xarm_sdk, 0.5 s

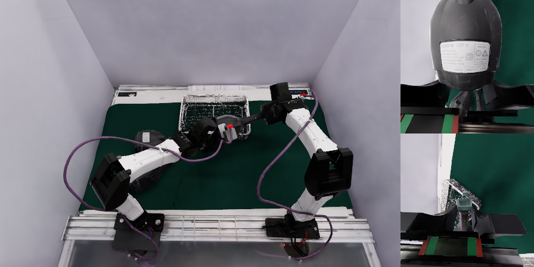R 438 -219 172, 60 -11 -80, -77 -37 -52, 36. L 334 33 161, 67 -39 -63, -74 -34 -57, 73. Camera -172 13 964, 54 6 -84, 5 -100 -4
right.set_servo_cartesian([438.5, -218.5, 171.8, -146.8, -17.8, -75.3])
right.set_gripper_position(354)
left.set_servo_cartesian([333.8, 32.6, 161.2, -137.9, -31.2, -90.4])
left.set_gripper_position(723)

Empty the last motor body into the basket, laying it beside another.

right.set_servo_cartesian([500.0, -165.2, 212.4, -127.2, -14.6, -87.1])
right.set_gripper_position(0)
left.set_servo_cartesian([406.8, 79.6, 214.5, -119.2, -25.4, -108.9])
left.set_gripper_position(316)
